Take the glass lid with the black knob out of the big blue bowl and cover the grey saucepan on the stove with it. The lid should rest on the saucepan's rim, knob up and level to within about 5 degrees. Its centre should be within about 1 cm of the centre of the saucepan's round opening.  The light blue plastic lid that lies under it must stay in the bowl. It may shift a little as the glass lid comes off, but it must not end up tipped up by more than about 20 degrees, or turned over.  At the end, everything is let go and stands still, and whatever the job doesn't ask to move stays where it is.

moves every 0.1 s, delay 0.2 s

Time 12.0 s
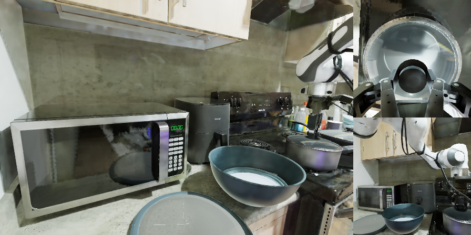C511 R641552421500600499576501565057e617452309

R498488505501500500517
R499481505501500500508
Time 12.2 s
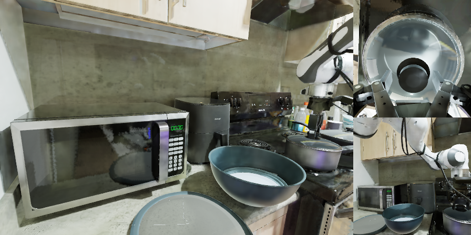C511 R642553421499600499576501565076e618452309

R499475504
R499465502
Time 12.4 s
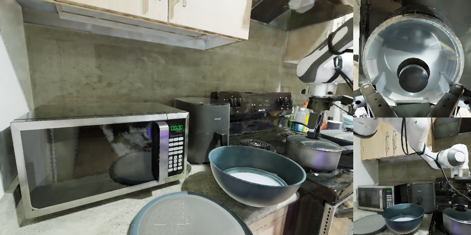C511 R642552421499600499576501565088e618452309

R500457500
R500448495
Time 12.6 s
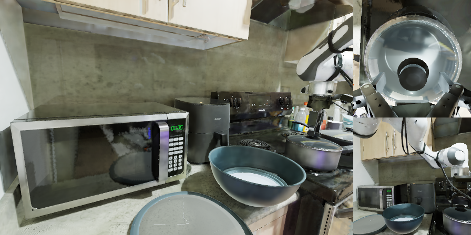C511 R641550421499600499576502565088e618452309

R502443491
R503446485
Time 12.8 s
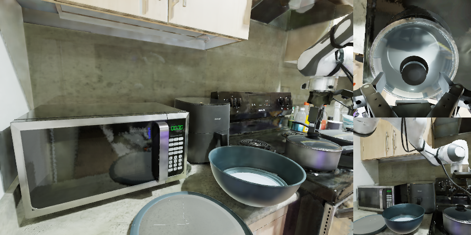C511 R641545421498600499576502566088e618451307

R504451481
R504463481500501497500
